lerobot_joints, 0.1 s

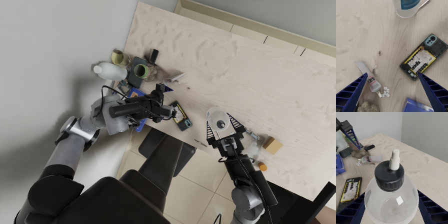R joints -15 -40 16 -106 -80 47 -137, 416 -79 160, 45 78 -44, 86 -51 -1, 85. L joints -14 34 -12 -125 44 86 121, 354 133 129, 33 -40 -85, -90 -39 -17, 103. Camera 483 57 789, -26 8 -96, 54 -81 -21
{"right_j1.pos": -14.7, "right_j2.pos": -39.5, "right_j3.pos": 16.2, "right_j4.pos": -106.0, "right_j5.pos": -79.5, "right_j6.pos": 47.2, "right_j7.pos": -137.3, "right_grip.pos": 82, "left_j1.pos": -14.3, "left_j2.pos": 33.9, "left_j3.pos": -12.5, "left_j4.pos": -125.1, "left_j5.pos": 43.5, "left_j6.pos": 86.4, "left_j7.pos": 121.2, "left_grip.pos": 100}

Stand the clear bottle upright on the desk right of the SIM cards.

{"right_j1.pos": -13.5, "right_j2.pos": -41.4, "right_j3.pos": 10.9, "right_j4.pos": -103.3, "right_j5.pos": -81.6, "right_j6.pos": 45.1, "right_j7.pos": -137.2, "right_grip.pos": 63, "left_j1.pos": -20.7, "left_j2.pos": 34.3, "left_j3.pos": -19.5, "left_j4.pos": -119.9, "left_j5.pos": 45.7, "left_j6.pos": 89.8, "left_j7.pos": 128.2, "left_grip.pos": 100}
